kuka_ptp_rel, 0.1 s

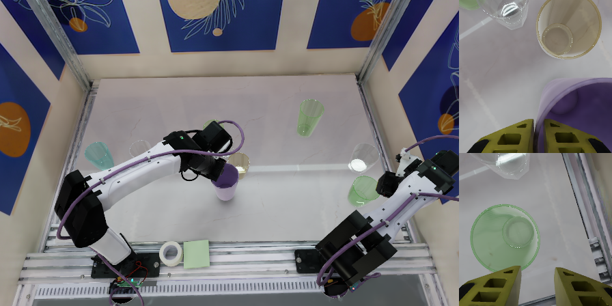R joints -55 64 56 -64 -14 -31, 164 -469 150, 37 -10 -92, -35 -94 -4, 25. L joints -50 92 76 -54 -5 -17, 247 35 144, 29 -21 -93, -51 -86 3, 6. Camera -177 -15 948, 51 0 -86, -2 -100 -2

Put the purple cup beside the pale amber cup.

R: PTP_REL {A1 -0.03, A2 0.02, A3 0.04, A4 -0.04, A5 -0.02, A6 -0.05}
L: GRIP(0.0)
